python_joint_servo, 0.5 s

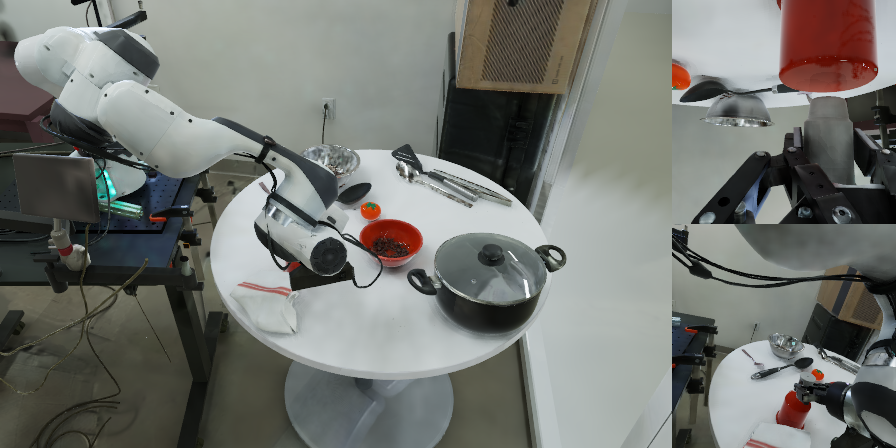R joints -70 71 43 -83 -3 94 -134, 483 -178 135, -22 84 -49, -97 -26 -1, 40. Camera 562 -1166 924, 1 79 -62, 100 -1 0
arm.servo_j([-1.222, 1.231, 0.753, -1.455, -0.053, 1.640, -2.342])
arm.gripper.move(0.040)

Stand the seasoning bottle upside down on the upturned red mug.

arm.servo_j([-1.227, 1.266, 0.747, -1.455, -0.066, 1.680, -2.380])
arm.gripper.move(0.000)
